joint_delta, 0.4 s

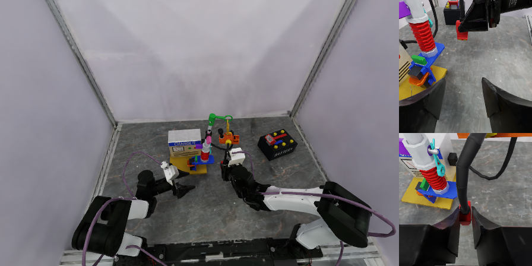R joints 50 84 34 33 35 14, 325 -58 145, 94 23 -24, 22 -97 -9, 18. L joints -12 84 15 62 57 5, 265 103 131, 34 -94 -4, -94 -34 1, 66. Camera -123 67 893, 65 -2 -76, -5 -100 -2

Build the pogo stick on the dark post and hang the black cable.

R390378470417405357482 L500500500500500500501
